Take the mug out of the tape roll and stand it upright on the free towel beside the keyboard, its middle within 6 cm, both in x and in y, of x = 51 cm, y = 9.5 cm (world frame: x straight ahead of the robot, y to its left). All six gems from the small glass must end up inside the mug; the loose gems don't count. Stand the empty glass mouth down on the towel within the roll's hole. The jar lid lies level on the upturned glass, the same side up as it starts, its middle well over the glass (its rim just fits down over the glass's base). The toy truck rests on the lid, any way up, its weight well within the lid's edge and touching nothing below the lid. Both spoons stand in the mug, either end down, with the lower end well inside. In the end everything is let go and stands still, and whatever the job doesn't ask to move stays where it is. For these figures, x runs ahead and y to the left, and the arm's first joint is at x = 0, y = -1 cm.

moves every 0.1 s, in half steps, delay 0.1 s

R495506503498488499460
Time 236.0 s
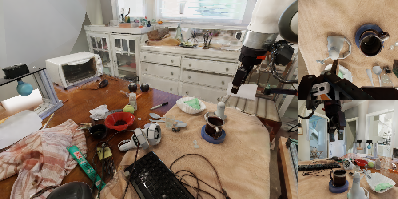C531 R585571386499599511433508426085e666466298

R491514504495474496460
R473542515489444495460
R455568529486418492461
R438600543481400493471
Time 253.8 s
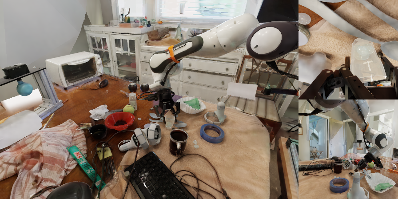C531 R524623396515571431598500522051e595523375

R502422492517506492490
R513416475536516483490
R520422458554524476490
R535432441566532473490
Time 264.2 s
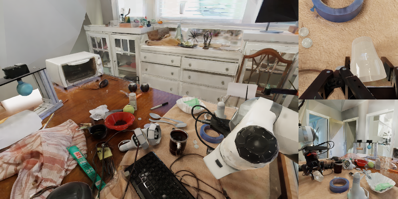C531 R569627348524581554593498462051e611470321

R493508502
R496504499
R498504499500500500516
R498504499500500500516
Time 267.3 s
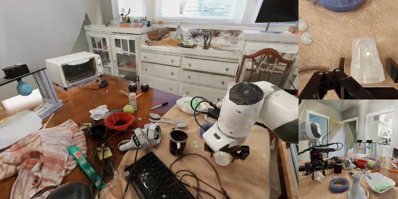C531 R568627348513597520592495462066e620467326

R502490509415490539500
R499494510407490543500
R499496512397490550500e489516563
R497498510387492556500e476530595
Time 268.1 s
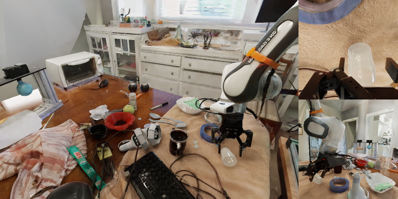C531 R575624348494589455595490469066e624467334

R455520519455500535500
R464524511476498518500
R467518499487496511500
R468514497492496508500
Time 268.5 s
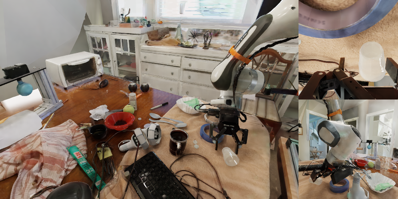C531 R573624351480575436595498469066e621472346

R471510498494498507500
R473510499494498507500
R480510499495498505500
R490508499
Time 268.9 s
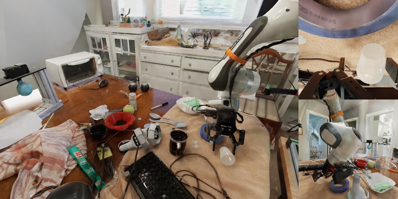C531 R570625350480573435595500470066e619474347

R498506501
hold
R503496503
R502494501
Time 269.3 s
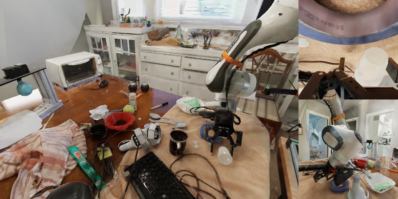C531 R568626351479572433596500471066e618476350

R502494499
R502494499
R502494499
R502494499
R502494499
R502494499
R502494499
R504496499
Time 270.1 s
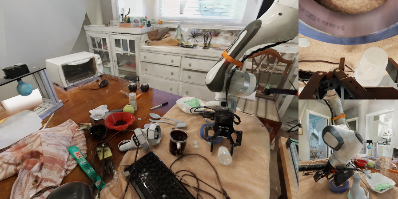C531 R568626351479572433596501470066e618476350

R505498497
R505498497
R505500497
hold
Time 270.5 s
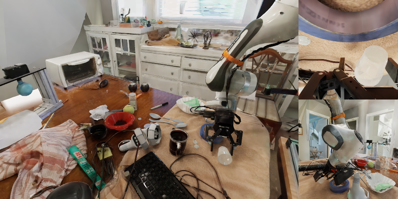C531 R568626351479572434596501471066e618475349

hold
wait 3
R512502508501504498500
R523502513501506498500
R523502513501506498500
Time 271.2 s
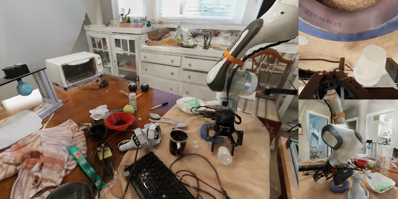C531 R569625350479571433595501470066e619475349

R518500511
R510500507502502501460
R505500504502500501460
R503500503502500501460
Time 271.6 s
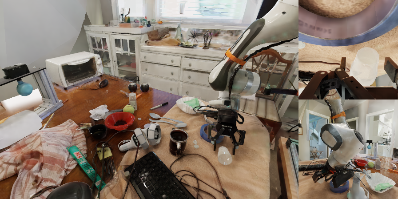C531 R571625352477571434595500467057e620475350

R503502503502500501460
R503502505502500501460
R501502502502498501460
R501502502502498501460
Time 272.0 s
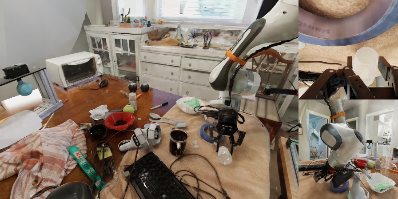C531 R572625352477571434594500467044e620475349

hold
hold
hold
hold
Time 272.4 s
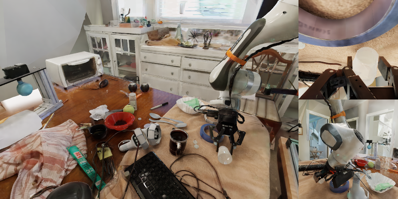C531 R572625352477572434595500467044e620475349

hold
hold
hold
hold
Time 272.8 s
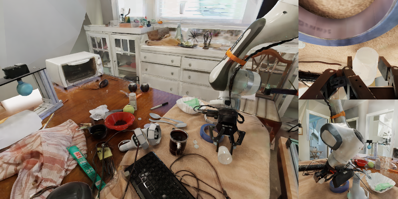C531 R572625352477572434595501468044e620474349

hold
R500482500
R500464500499502496490
R499438510502512469490
R500414516503522443490
R496408528508534419490
R491410539513540408490
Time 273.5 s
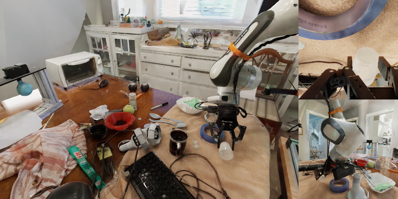C531 R573621354484575436593490465044e622472345

R490428549519546402490
R492444558524550399490
R495460563528552398490
R494472567532552399490
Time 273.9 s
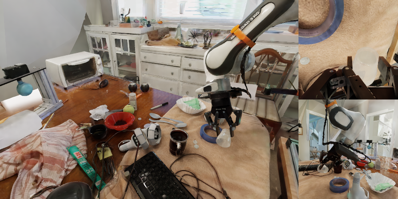C531 R573609361514584447567453443044e624469338

R493484569538552401490
R490496572542550402490
R488506572548548403490
R487512571551546404490
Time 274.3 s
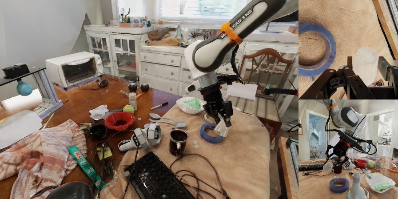C531 R574604370541581458525445420044e617472340

R485518570557544406490
R485524569561540407490
R485532562561534415490
R485540554559530423490
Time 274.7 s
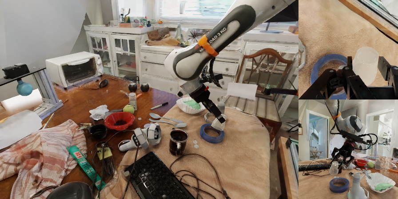C531 R574604379567567468487468406044e603481344

R485544537545522442490e408604531
R486546527532516459490e430588528
R489532518518510474490
R491518510511508484490
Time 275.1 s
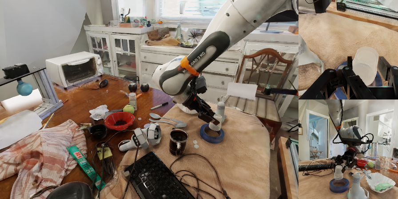C531 R574610384580554475474495404044e591492347

R492508506505506489490
R493502504505506491490
R495502503502504492490
R496506501502504492490
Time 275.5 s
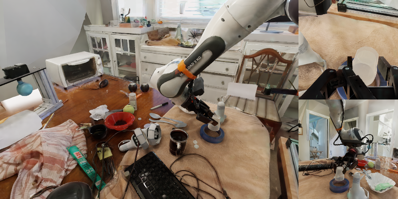C531 R573611385581553475472498404044e589494347

R496508501502504494490
R498510499
R498508499
R498504499
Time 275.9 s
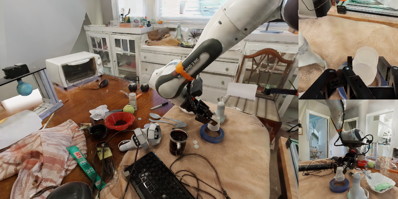C531 R573611385582551475471500404044e588496348

hold
hold
R500496500
R502496499
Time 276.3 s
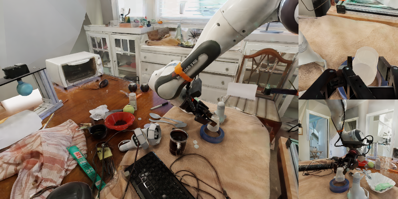C531 R572612385582550474470500405044e588497349

R503496497
R501496496
R503496497
R503496497
R503496497
R503496497
R503496497
R503498497
R503498497
hold
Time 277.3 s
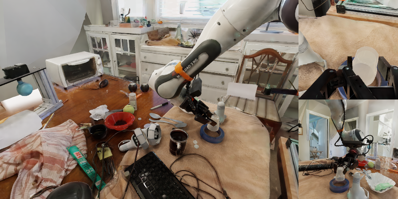C531 R572611385582551474470500405044e588497349

hold
hold
hold
hold
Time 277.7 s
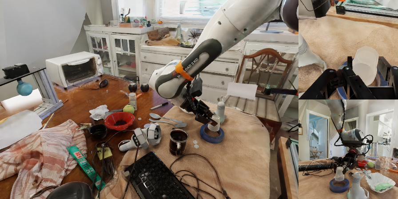C531 R573611384582551474470499405044e588497349

hold
R498520501498498499490
R496538501496500499490
R495558503
R495576505494500498490
R495574505
R492566506
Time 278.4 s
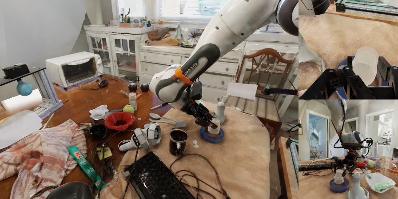C531 R574616384583550474471499404044e587499349

R488546507
R485532510
R483520510
R483518510
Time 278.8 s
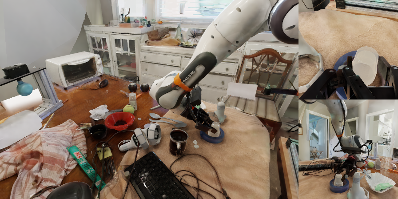C531 R574621384584548474471499404044e585502350

R485516508
R488518507
R491516504
R493514502
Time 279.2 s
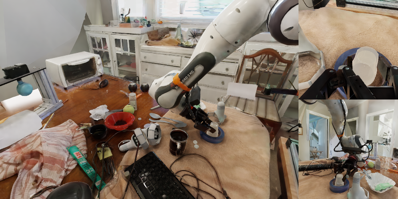C531 R573621384583549474471499404044e585503351

R496508501
hold
R498500499500500500518
R499500498500500500518
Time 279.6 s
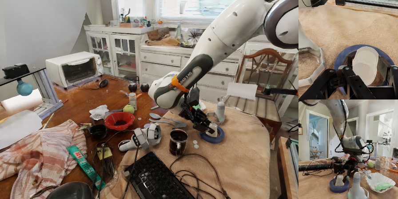C531 R572623385583549473470497405044e584505352

R499500498500500500518
R501500498500498500512
hold
hold
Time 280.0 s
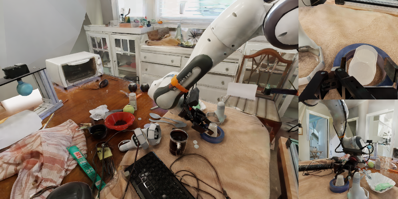C531 R572623385583549473470497405062e584505352

R502496501
R504496501
R502496501
R502496501
R504496501
R504496501
R504498501
R504498501
R504498501
R504498501
R504498501
R504498501
R504498501
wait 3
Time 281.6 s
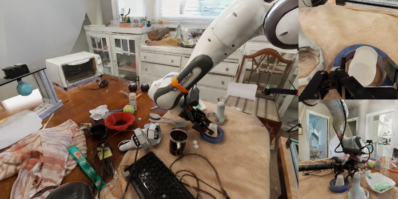C531 R572623384583549473471497404062e584505351

hold
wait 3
R489482503
R479464507
R441442517489492518500
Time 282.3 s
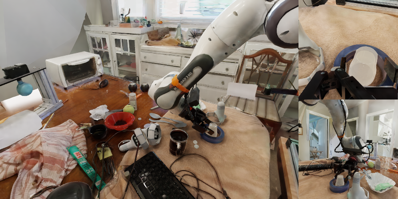C531 R572622385583549474471497404062e584504351

R406426526477482537500
R360428534467470557500
R331438534462462570500
R312460535460454576500
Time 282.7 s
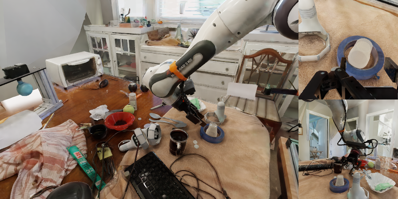C531 R558614389575562478485484402062e587500350

R307480538460450578500
R304500539464444577500
R304514539467440576500
R309528538473434575500
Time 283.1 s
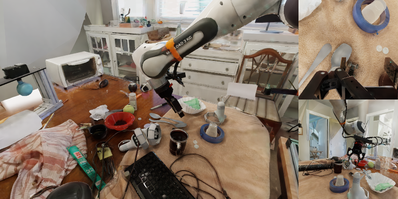C531 R530608395551585486525470408062e589497351

R309540538477430575500
R336558531483434568500
R358572525487440561500
R406574516490458543500
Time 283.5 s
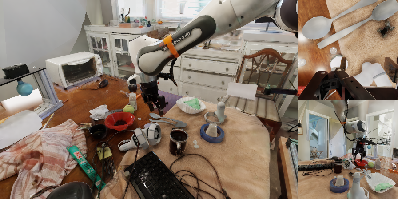C531 R504611400520598493566481428062e589500354

R444572507492472529500
R473552501491486516500
R486532498491494510500
R490516497492500506500
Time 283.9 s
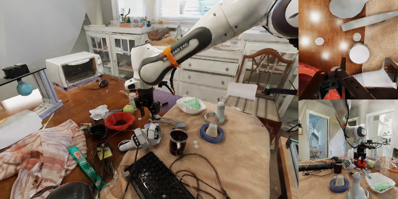C531 R495619401507600494580491440062e589503357

R492510498493502504500
R494510498493502504500
R494510498493502502500
R496510499493504502500
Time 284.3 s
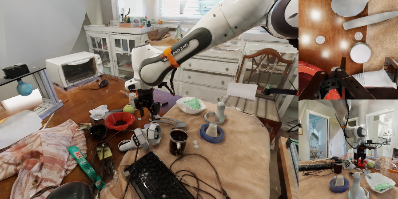C531 R495619401506600494580491441062e589504357

R496510499495502503500
R494508498
R494504500
R494502500
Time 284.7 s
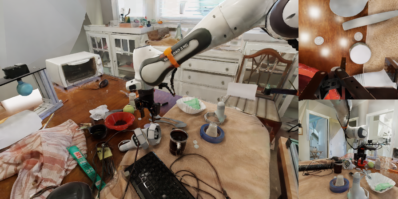C531 R495621401505599491580491440062e589504358

R494498500
R495498503
hold
hold
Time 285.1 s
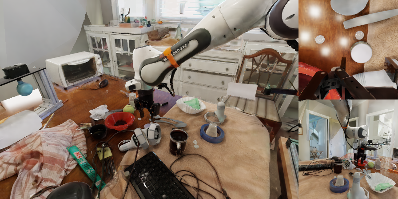C531 R494621401504599491580491440062e589505359

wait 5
R502518499
R503536497
R504550495
R503556497
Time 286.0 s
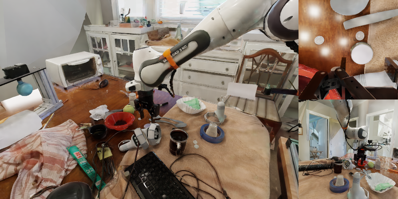C531 R495623401505599490580490440062e589506359

R503552497
R502546499
R501530502
R503514505
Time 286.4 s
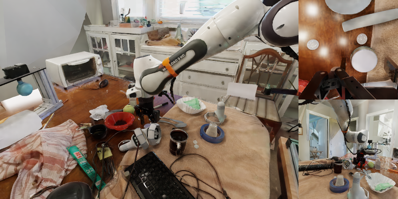C531 R495631399505599489580490440062e587509360

R502504507
R502498509
R502498509
R502498507
R503498505
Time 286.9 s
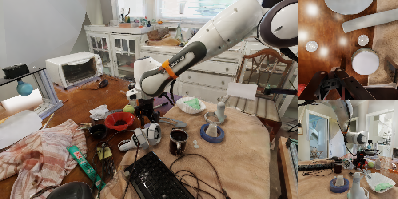C531 R495632399504599489580490440062e587510360

R503498503
R503498503
R504498501
R504498501
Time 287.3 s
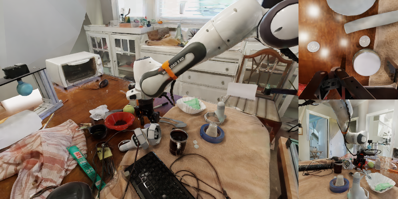C531 R495632400504599491580491441062e587510360

R504498499
R502498499
R502498499
R502498499
R502498499
R502498499
R502498499
R502498499
R503498497
R503500497
R503500497
R502500499498502499460
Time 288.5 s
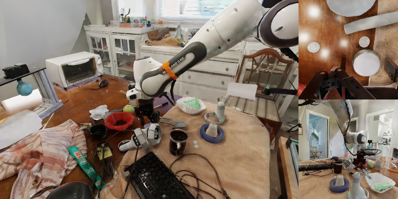C531 R495632400505600491580491441062e587510360

R500500500498502499460
R500500500498500499460
R500500500498500499460
R500500500498500499460
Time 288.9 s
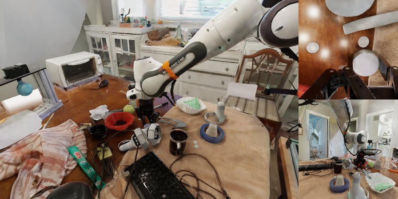C531 R495632400505599491580491440043e587510360

R500500500498500499460
R500500500498500499460
hold
hold
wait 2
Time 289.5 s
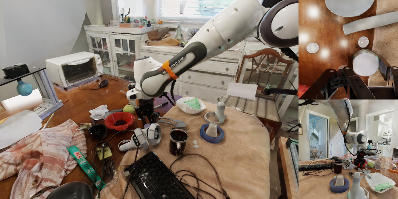C531 R495632400505599491580491440043e587510360

hold
hold
hold
R496500499
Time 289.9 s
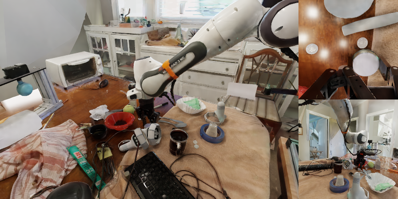C531 R496632400506599491579490440043e587510360

R496500499
R496502499
R496502499
R496502499
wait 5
R500486500
R500468500500502500490
R526438495502522499490
R555414488505542497490
R606398477507562496490
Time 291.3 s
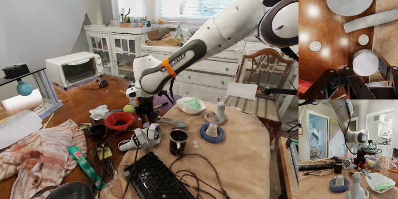C531 R494629400504599490577490437043e588508359

R648392468510574493490
R681398461512582493490
R699408456514584494490
R709420450514586495490
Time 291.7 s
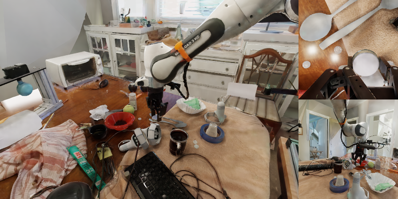C531 R508616398504599490551490415043e597492354

R714428447515586498490
R714436445515588500490
R712440445515590500490
R708450446514592502490
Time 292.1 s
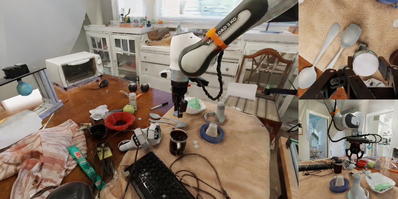C531 R534607394504600493512493401043e613475343

R702458444513592504490
R678480450512586503490
R656498454511582505490
R608514463511562505490
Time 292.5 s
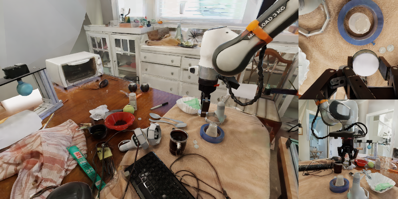C531 R560603389503600496469497405043e629465331

R570524474509544505490
R540518484507528504490
R523508492507516504490
R517500498505510504490
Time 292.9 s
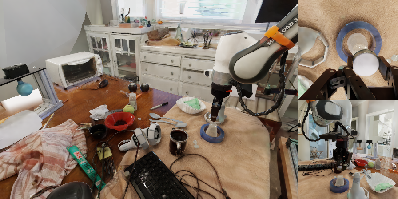C531 R569606386502600497451498413043e634464327

R515496500505508504490
R515496500505508504490
R515496500505508504490
R515496498504506501490
